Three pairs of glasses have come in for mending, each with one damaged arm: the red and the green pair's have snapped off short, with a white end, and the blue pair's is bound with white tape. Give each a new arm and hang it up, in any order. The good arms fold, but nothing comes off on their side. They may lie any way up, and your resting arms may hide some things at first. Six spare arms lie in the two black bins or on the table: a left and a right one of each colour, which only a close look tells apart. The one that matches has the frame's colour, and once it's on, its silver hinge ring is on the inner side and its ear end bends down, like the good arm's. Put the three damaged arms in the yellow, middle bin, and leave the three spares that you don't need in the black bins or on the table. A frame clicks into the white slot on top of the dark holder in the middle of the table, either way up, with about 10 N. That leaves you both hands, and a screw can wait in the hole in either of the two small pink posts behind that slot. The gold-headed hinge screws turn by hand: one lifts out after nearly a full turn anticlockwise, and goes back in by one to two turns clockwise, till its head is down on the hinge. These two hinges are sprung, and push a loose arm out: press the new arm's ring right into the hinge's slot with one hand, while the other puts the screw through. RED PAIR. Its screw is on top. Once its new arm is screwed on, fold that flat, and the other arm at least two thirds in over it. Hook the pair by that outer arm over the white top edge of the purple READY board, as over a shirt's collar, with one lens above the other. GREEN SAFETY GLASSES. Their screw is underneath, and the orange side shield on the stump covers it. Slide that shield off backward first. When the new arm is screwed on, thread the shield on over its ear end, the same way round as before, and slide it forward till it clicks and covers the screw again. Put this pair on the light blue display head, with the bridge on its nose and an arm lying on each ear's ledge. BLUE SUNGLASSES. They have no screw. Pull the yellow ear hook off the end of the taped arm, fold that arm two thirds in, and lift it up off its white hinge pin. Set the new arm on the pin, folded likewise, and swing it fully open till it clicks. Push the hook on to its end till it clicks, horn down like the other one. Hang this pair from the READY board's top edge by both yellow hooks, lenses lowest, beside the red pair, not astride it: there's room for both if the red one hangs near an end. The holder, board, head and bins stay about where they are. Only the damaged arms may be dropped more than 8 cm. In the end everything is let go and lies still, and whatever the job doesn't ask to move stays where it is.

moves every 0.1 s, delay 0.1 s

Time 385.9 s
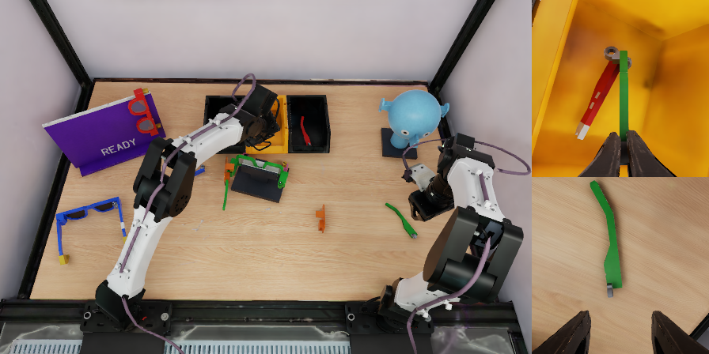C560 R600720351503600502590497543040 L505728422526582551587457525005

R491511495496491504500 L507503503500502495495
R490511492495494504500 L507503502500502495495
R489511491494496504500 L507503502499502495495
R490510492494497504500 L505503502499501496495
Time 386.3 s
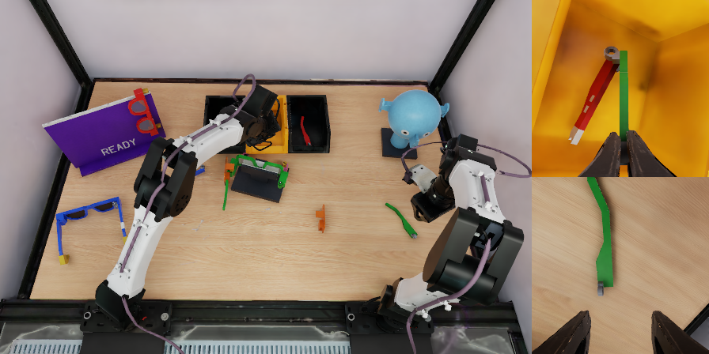C560 R601721351504600503587495549040 L506729423528581552586455524005

R492507494496499504500 L504503501
R494506495496500503500 L503500501
R496504496497501503500 L502498501
R497502497498501502500 L500498501
